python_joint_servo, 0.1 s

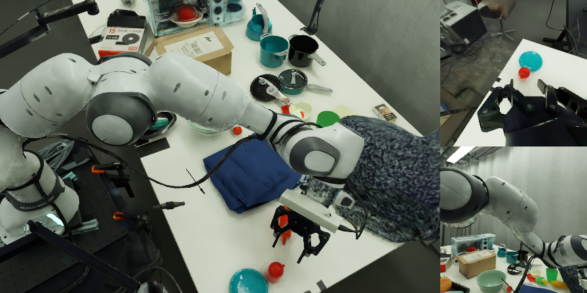R joints -18 55 -13 -68 -24 100 -46, 529 -422 82, -55 -34 -76, -49 87 -4, 66. Camera 255 -604 929, 25 53 -81, 91 -42 0
arm.servo_j([-0.318, 0.959, -0.225, -1.193, -0.414, 1.745, -0.810])
arm.gripper.move(0.066)

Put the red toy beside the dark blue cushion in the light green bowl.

arm.servo_j([-0.336, 0.975, -0.213, -1.160, -0.397, 1.716, -0.862])
arm.gripper.move(0.067)
